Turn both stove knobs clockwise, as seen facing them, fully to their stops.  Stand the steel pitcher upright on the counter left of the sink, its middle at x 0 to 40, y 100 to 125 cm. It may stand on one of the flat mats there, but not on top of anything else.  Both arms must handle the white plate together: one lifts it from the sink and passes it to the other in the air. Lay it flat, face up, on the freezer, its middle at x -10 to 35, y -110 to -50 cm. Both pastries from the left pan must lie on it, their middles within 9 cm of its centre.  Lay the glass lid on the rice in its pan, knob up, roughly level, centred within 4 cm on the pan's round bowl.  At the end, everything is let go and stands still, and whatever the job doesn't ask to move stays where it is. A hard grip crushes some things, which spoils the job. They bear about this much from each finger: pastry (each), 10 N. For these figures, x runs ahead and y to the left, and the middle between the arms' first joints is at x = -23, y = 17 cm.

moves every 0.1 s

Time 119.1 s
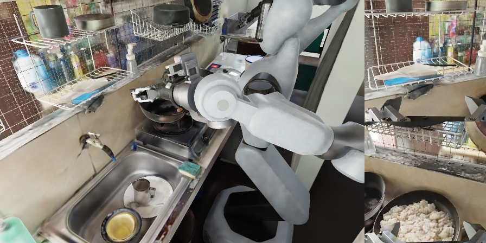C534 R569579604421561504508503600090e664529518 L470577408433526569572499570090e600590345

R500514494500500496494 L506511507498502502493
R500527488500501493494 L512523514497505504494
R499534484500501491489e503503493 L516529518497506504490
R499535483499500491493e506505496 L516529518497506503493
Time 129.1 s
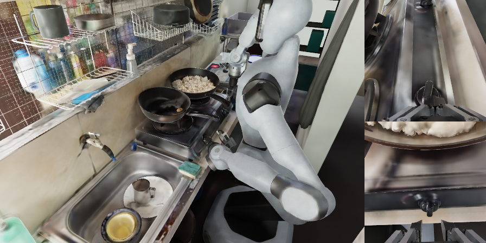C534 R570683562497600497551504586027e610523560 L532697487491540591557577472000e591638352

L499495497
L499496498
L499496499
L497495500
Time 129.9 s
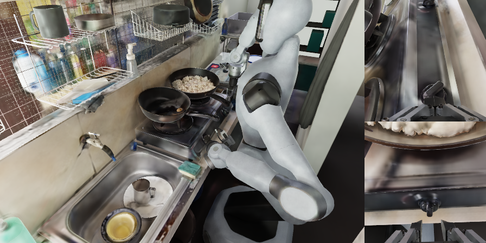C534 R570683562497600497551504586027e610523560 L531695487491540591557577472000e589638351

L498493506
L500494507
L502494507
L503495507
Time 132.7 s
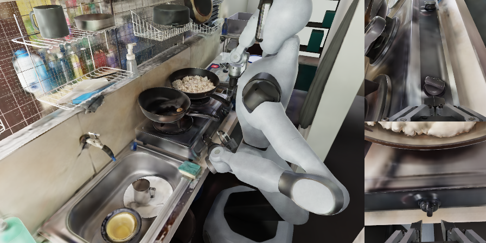C534 R570683562497600497551504586027e610523560 L531690477491539591557577472000e593625347

L500501496
hold
hold
hold
R499511499
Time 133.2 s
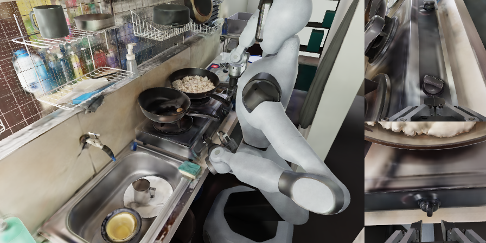C534 R570683562497600497551504586027e609523561 L531690477491540591557577472000e592624346

R497521499
R500516498
R500513499500499499500
R498514500
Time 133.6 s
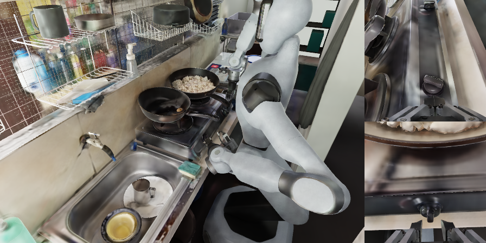C534 R569690561497600497551503586027e603528568 L531690477491540591557577472000e592624346

R499514499e494515519
R500512499e500514518
R499510499
R500508499
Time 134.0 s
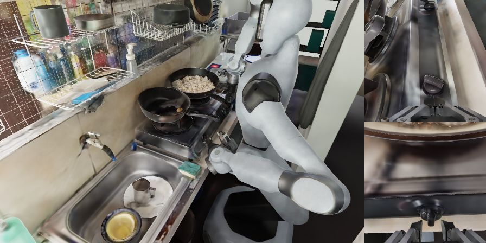C534 R569694561498600497550503586027e602533574 L531690477491540591557577472000e592624346

R500506500
R500506500e504509511
R499504500e507509511
R499502499500500500473
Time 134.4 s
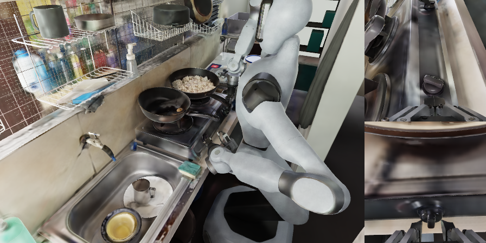C534 R569696561498600497550503586022e603535577 L531690477491540591557577472000e592624346

R500500500500500500473
R500500501500500500484
R499500501500500500490
R499500501500500500490
R499500501500500500490
R499500500495505503490
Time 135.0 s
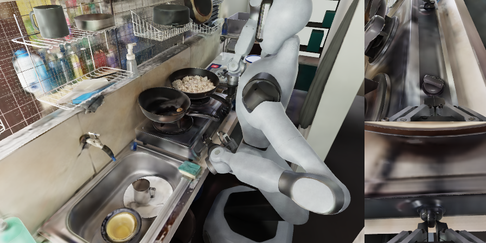C534 R569696561498600496551505586011e604536577 L531690477491540591557577472000e592624346

R499500500489511506490
R499500500487513507490
R499500500487513507490
R499500500487513507490e536514511
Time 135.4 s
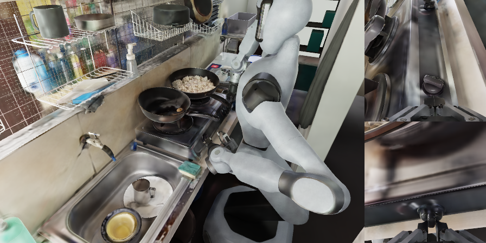C534 R569696561486597479564525573011e616539581 L531690477491540591557577472000e592624346

R499500500487514507490e535515511
R499500500487514507490
R499500500486513507490
R499500500486513507490
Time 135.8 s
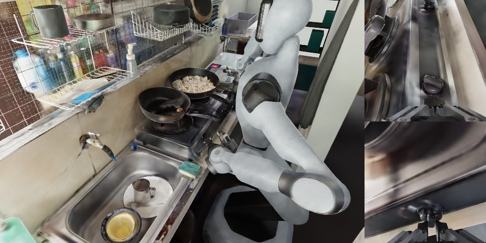C534 R569696560471589465572544553011e627545585 L531690477491540591557577472000e592624346

R499500501487513507490
R499500501487513507490
R499500501487513507490
R499500501487513506490
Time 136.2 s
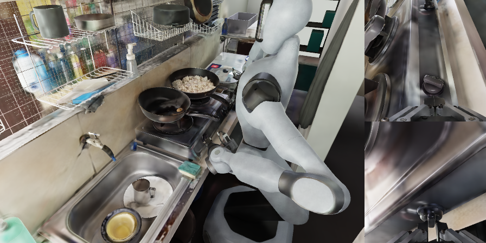C534 R569696560456578455575560529011e634552588 L531690477491540591557577472000e592624346

R499500501487513506490
R499500501487513507490
R499500501487514507490
R499500501487514507490
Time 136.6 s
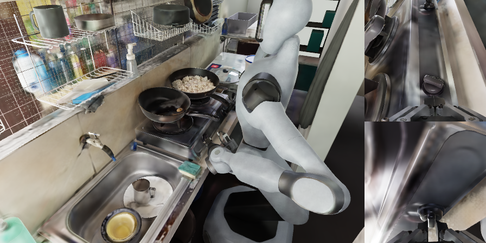C534 R569696560440563452571570503011e639561592 L531690477491540591557577472000e592624346

R499500501487513506490
R499500501486513506490
R499500501486513507490
R499500501487513507490
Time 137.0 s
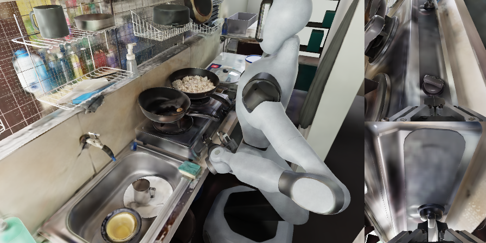C534 R568696560425547453562574476011e643571595 L531690477491540591557577472000e592624346

R499500501487513507490
R499500501487514506490
R499500501487514506490
R499500501492508504490
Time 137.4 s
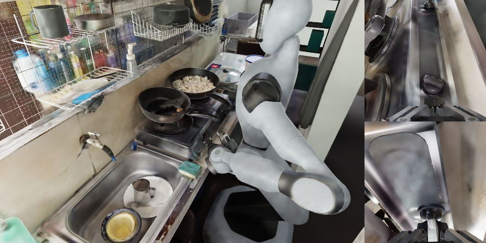C534 R568696560414533460550573453012e647581596 L531690477491540591557577472000e592624346

R499500500497502501490
hold
hold
hold
R499500500500501500518
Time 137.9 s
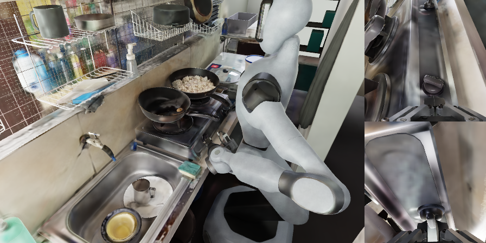C534 R568696560414532461549573452013e648582596 L531690477491540591557577472000e592624346

R499500500500501500518
R499500500500500500515
R499499500499500500505
hold
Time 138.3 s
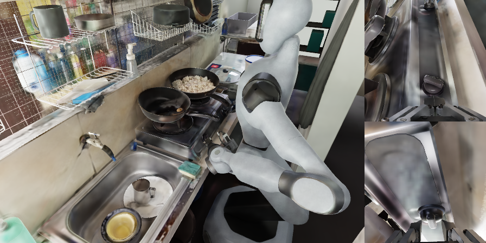C534 R568696560414532461549573452029e647582596 L531690477491540591557577472000e592624346

hold
hold
R512494504
R524488508501499500500
R526486515507496497500
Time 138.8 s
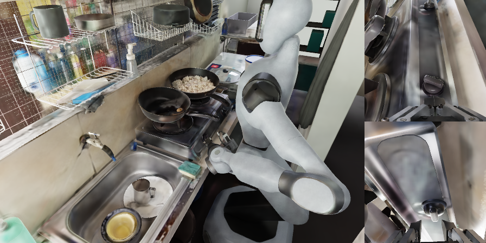C534 R573692563414532460549574454029e645577596 L531690477491540591557577472000e592624346

R520484521512494495500
R512482523514492495505
R508482523515491496505
R507482523516491496506
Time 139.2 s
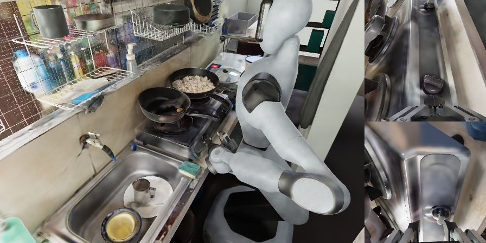C534 R579685573421547459558578476034e637560592 L531690477491540591557577472000e592624346

R507482524516491495500
R507482523515491495505
R506482524515491495500
R506482525516491495505e477469481
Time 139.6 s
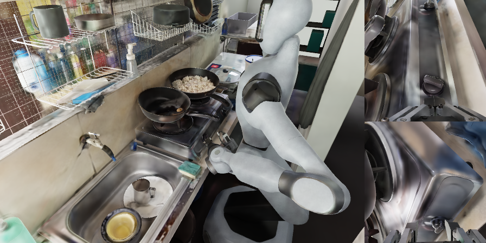C534 R582678584430561462565576502040e630546585 L531690477491540591557577472000e592624346

R506482525516490495500e477471481
R506484525515490495500
R505484529516491495500
R505484531516491496505
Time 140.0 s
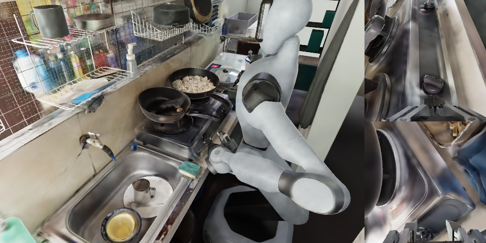C534 R584671595440574469568568528043e623536577 L531690477491540591557577472000e592624346

R504485532516491496505
R504487533515492495506
R503487533514492496500
R502489533513492496505
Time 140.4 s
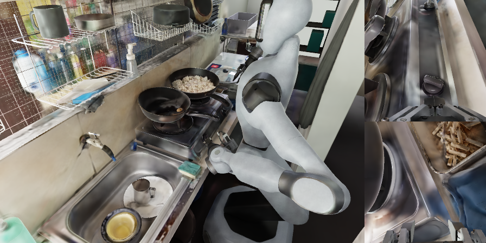C534 R585666607447582478567557547049e620531572 L531690477491540591557577472000e592624346

R501490534513493496500
R500491535513493496500
R501493534512493496500
R500494535511494496505
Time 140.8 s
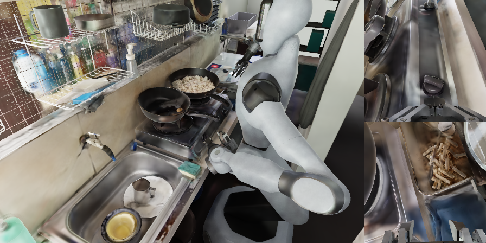C534 R585662622454588489564542564053e617529570 L531690477491540591557577472000e592624346

R500494535511494497505
R499495535511494497505
R498497535510495497500
R498498535509495497500
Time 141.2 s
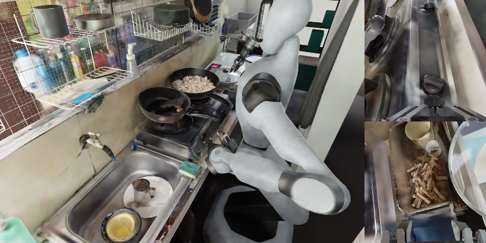C534 R585660635457590498561530574058e615530571 L531690477491540591557577472000e592624346

R499497535509494496500
R498497535509494496505
R498497535510495497500
R499498535509495497505
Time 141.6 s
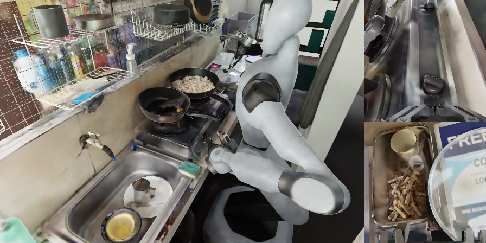C534 R584659651461592508555516582062e613533575 L531690477491540591557577472000e592624346

R499498535509495497500
R499499536509495497500
R500500534507496498500
R501502535506497498500
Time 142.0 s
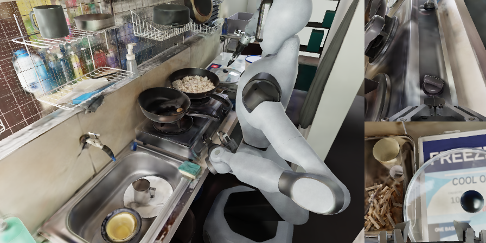C534 R583658665463592516550505587064e612537580 L531690477491540591557577472000e592624346

R502504535506497498500
R503505532504498498500
R505506527
R504506521e505517514
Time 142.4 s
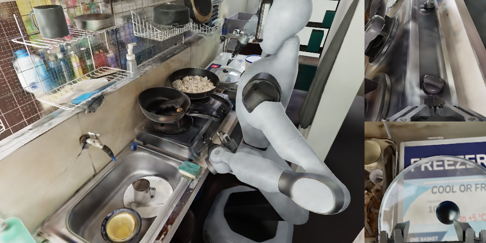C534 R585661677465592519548500588064e612544586 L531690477491540591557577472000e592624346

R502504512
R501502509
R502503510
R503504510
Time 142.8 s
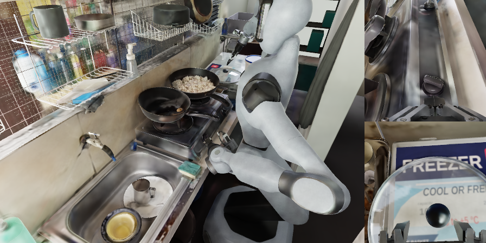C534 R585662681465591520548500588064e613548589 L531690477491540591557577472000e592624346

R502503508
R502502506
R502503505
R501503505
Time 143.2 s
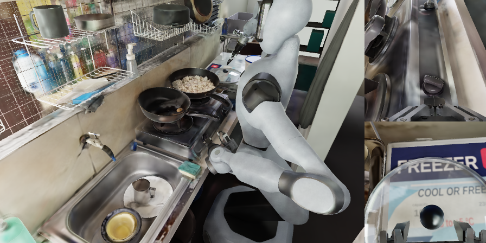C534 R586663684465591520548500588064e614550590 L531690477491540591557577472000e592624346

R501503505
R502503505
R502502503
hold
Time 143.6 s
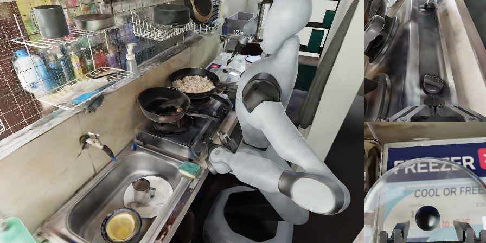C534 R586663686465591520548500588064e614552592 L531690477491540591557577472000e592624346

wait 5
R500502499
R499504499
R499506499
R499507499
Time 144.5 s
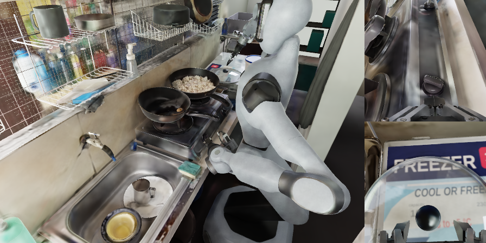C534 R586665686465592520548500588064e613553592 L531690477491540591557577472000e592624346

R498507499
R498507500
R498506500
R499506500
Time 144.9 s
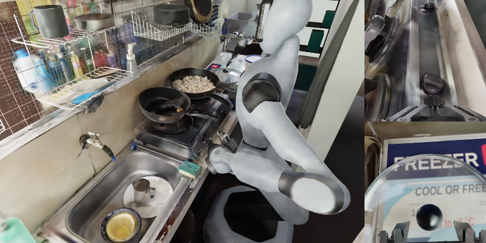C534 R586667685465592519548500588064e613554593 L531690477491540591557577472000e592624346

R498504501
R498505500
R498505500
R498506500
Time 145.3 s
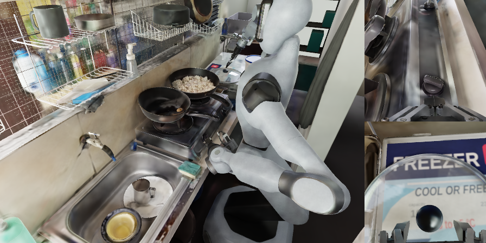C534 R585669686465592519548500588064e613555593 L531690477491540591557577472000e592624346

R499506500
R499506500
R498506500
R498505500
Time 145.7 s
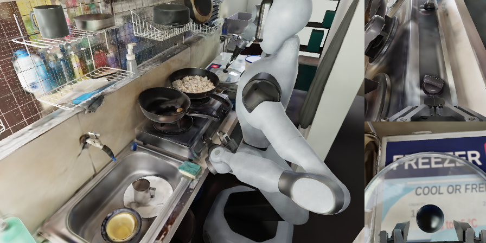C534 R585671686465592519548500588064e613556594 L531690477491540591557577472000e592624346

R498506500
R499504500
R499504500
R498504501
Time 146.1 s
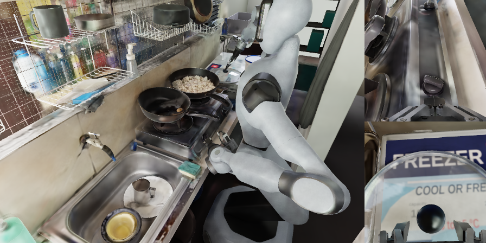C534 R584673685465592519548500588064e613557594 L531690477491540591557577472000e592624346

R498506501
R498504501
R498504501
R498504502
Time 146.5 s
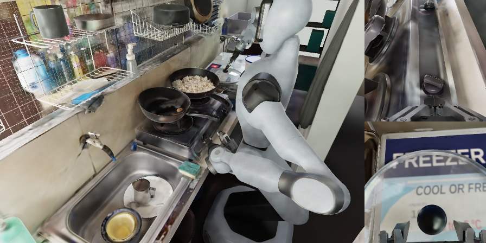C534 R584675685465592519548500588064e613558595 L531690477491540591557577472000e592624346

R498505502
R498504502
R498504501
R499504502
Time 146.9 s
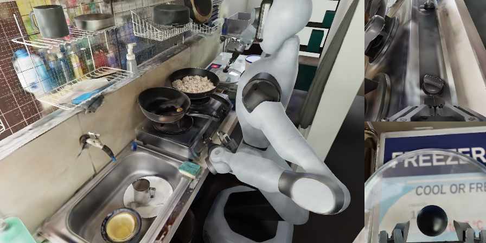C534 R583677686465592519548500588064e612559596 L531690477491540591557577472000e592624346

R498505502
R498504502
R498503502
R498504502
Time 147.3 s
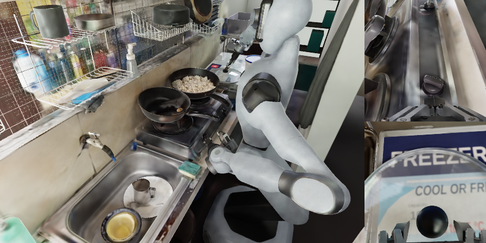C534 R582679686465592519548500588064e612560596 L531690477491540591557577472000e592624346

R498505502
R499504501
R500502500500500500460
R501501499500500500460
